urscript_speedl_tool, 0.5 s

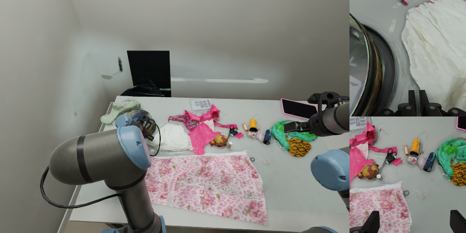R 469 547 406, 4 88 46, 100 -1 -7, 88. L -154 914 635, 32 88 34, 80 -6 -60, 9. Camera 961, 0 75 66, 100 0 0

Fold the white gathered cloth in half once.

speedl(in_tool([0.000, 0.000, 0.000, 0.00, 0.00, 0.00]), a=5) # right
rq_move(0) # right
speedl(in_tool([0.037, 0.019, -0.035, 0.06, -0.30, -0.19]), a=5) # left
rq_move(255) # left
